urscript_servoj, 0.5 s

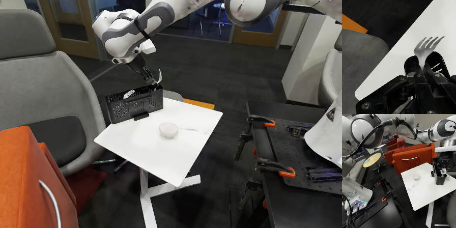R joints -11 70 -7 -51 -16 94 -38, 615 -270 120, -51 -27 -82, -45 89 -2, 8. Camera 409 478 536, 13 -79 -60, -98 -19 3
servoj([-0.1962, 1.2141, -0.1306, -0.8889, -0.2838, 1.6345, -0.6549])
rq_move(232)

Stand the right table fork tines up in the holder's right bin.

servoj([-0.1905, 1.2462, -0.1204, -0.8404, -0.2793, 1.5888, -0.6489])
rq_move(255)
